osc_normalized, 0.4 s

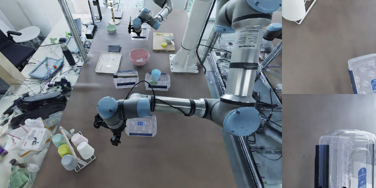R 457 -368 84, -2 -61 -79, -2 -79 61, 32. L 486 843 251, -6 -3 -100, -23 -97 5, 88. Camera 368 1123 1015, 3 -59 -81, -100 -4 0

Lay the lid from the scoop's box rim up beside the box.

[-0.002, -0.068, -0.021, -0.202, 0.010, 0.002, 0.26, 0.000, 0.000, 0.000, 0.000, 0.000, 0.000, -1.00]
